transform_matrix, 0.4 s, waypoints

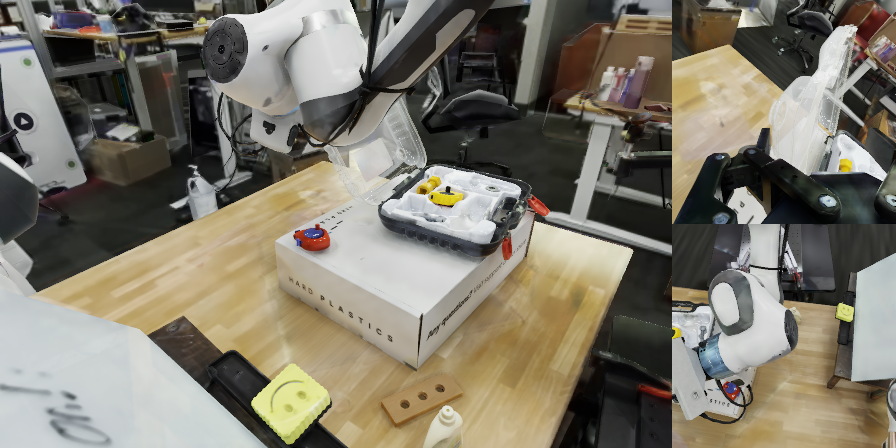R 700 -205 318, 15 -88 -45, -81 -37 46, 84. Camera 276 455 538, 47 -73 -50, -85 -53 -3
matrix: 0.570 -0.807 0.154 0.700 -0.292 -0.374 -0.880 -0.205 0.768 0.457 -0.449 0.318; gripper: 0.084

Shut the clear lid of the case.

matrix: 0.263 -0.959 0.106 0.623 -0.443 -0.217 -0.870 -0.202 0.857 0.181 -0.482 0.341; gripper: 0.083
